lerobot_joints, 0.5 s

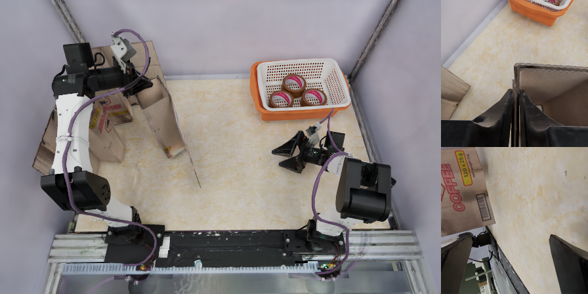R joints -11 88 32 2 -61 31, 283 -197 79, 43 81 -39, -7 -40 -91, 87. L joints 10 88 101 -51 57 35, 383 238 356, 55 -76 -34, -81 -58 -2, 7. Camera -176 -26 961, 49 5 -87, 5 -100 -3
{"right_j1.pos": -10.6, "right_j2.pos": 87.7, "right_j3.pos": 32.3, "right_j4.pos": 1.8, "right_j5.pos": -61.3, "right_j6.pos": 31.2, "right_grip.pos": 100, "left_j1.pos": 9.6, "left_j2.pos": 87.9, "left_j3.pos": 101.1, "left_j4.pos": -51.3, "left_j5.pos": 57.5, "left_j6.pos": 35.2, "left_grip.pos": 8}

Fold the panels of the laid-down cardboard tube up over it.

{"right_j1.pos": -10.6, "right_j2.pos": 87.7, "right_j3.pos": 32.3, "right_j4.pos": 1.8, "right_j5.pos": -61.3, "right_j6.pos": 31.2, "right_grip.pos": 100, "left_j1.pos": 9.7, "left_j2.pos": 88.7, "left_j3.pos": 101.6, "left_j4.pos": -52.2, "left_j5.pos": 57.8, "left_j6.pos": 34.8, "left_grip.pos": 0}
